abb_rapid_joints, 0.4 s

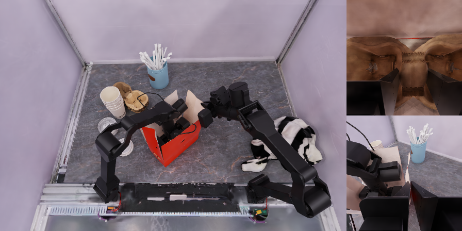R joints 27 68 61 -26 -19 -3, 297 -88 256, 54 66 -52, 70 -70 -15, 1. L joints -43 113 78 -56 13 96, 233 37 32, -16 -15 -98, -66 75 -1, 36. Camera -150 0 971, 49 4 -87, 1 -100 -4
T_ROB_R: MoveAbsJ [27.4,68.1,60.5,-26.1,-19.4,-2.5], vmax, fine, tool0;
T_ROB_R: g_MoveTo 0.7;
T_ROB_L: MoveAbsJ [-43.2,112.8,78.0,-56.1,12.9,96.0], vmax, fine, tool0;
T_ROB_L: g_MoveTo 35.8;

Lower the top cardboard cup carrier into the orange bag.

T_ROB_R: g_MoveTo 0.0;
T_ROB_L: MoveAbsJ [-43.1,113.1,77.5,-55.6,13.2,96.2], vmax, fine, tool0;
T_ROB_L: g_MoveTo 49.7;
